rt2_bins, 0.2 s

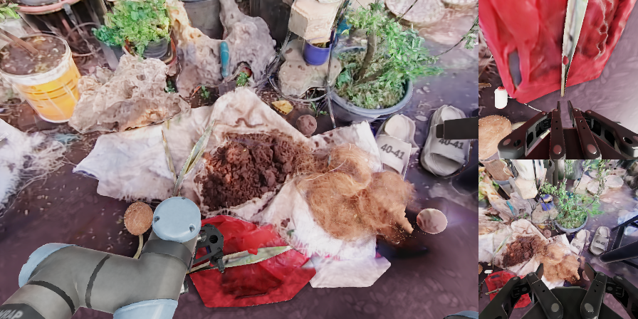R 376 -368 425, 50 -2 -87, -2 -100 1, 88. L 216 149 53, -20 19 -96, -95 -29 14, 19. Camera 169 4 761, 45 -4 -89, -5 -100 2

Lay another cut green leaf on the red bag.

0 128 128 128 128 128 128 0 128 128 149 128 128 128 156
